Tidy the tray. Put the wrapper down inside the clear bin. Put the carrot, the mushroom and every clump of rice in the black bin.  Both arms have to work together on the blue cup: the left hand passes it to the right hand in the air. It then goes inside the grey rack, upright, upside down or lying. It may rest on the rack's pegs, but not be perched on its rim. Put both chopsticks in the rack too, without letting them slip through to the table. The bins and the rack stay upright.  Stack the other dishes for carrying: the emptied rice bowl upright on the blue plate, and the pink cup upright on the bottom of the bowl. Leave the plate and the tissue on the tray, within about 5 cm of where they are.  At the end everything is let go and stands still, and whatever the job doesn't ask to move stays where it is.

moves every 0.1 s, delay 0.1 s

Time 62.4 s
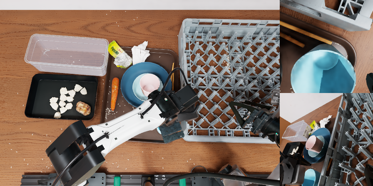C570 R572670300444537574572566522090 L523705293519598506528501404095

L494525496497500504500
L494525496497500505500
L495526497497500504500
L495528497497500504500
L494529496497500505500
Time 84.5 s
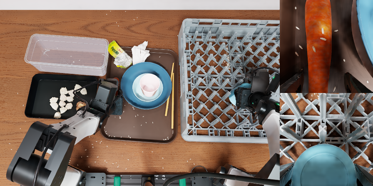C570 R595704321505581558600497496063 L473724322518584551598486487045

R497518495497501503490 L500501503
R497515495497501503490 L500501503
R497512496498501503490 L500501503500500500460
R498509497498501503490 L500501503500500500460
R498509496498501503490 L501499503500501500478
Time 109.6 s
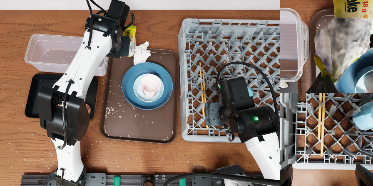C570 R561682297508593536600492500069 L473687357501596528598505479000

R497484503505500503500 L464481512504530509500
R497484503505500502500 L464481511504531509500
R497484503505500502500 L465481512504531509500
R497484503505500502500 L465484511503531509500
R497484503505500502500 L464486512502531510500
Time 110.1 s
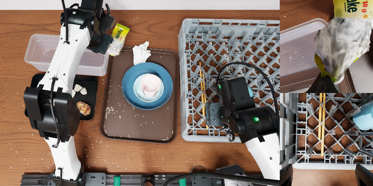C570 R561682297507593536600492500069 L458683361502595530586514451000

R497484503505499502500 L464491512501531510500
R497484503505500502500 L465496513501531510500
R497484503505500502500 L465499512500531510500
R497484503505500502500 L465499512500531510500
R497484503505500502500 L465498512500531510500
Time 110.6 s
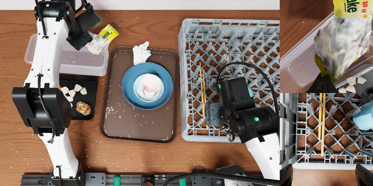C570 R561682297507593536600492500069 L441680366501595530560523423000

R497484503505500502500 L468497511500529509500
R497487503505500502500 L477498509500523507500
R498492502503500501500 L482499508501520505500
R499497501 L485499507500517504500
R499498500 L485499506500515504500
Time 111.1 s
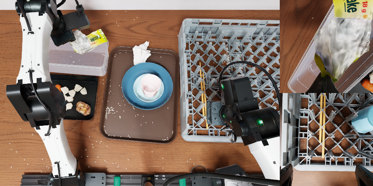C570 R561679298506591540600493499069 L432680368501596529538527411000

R499498500 L486500506500513504500
R499498500 L489501505500511503500
R499498501 L493501504500508502500
R499498501 L493501503500506501500
R499498500 L492500503499506501500
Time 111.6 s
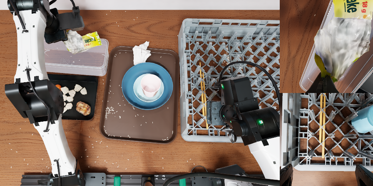C570 R561679298506591540600493499069 L428679370501595530526528408000

R499498501 L491500503499506501500
R499498501 L491501504500506501500
R499498500 L495502502500504501500
R499498500 L497502501
R499498501 L499502501
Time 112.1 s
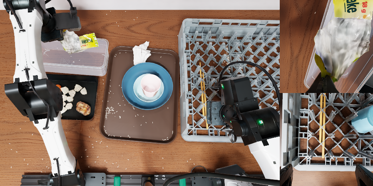C570 R561679298506591540600493499069 L426679371501596529520529406000

R499498500 L499502501
R499498500 L499502501
R499498500 L499502501
R499498501 L499502501
R499498501 L499502501
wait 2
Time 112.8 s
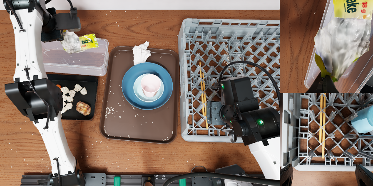C570 R561678298506591540600493499069 L426680371501596529520528406000

hold
hold
hold
hold
hold
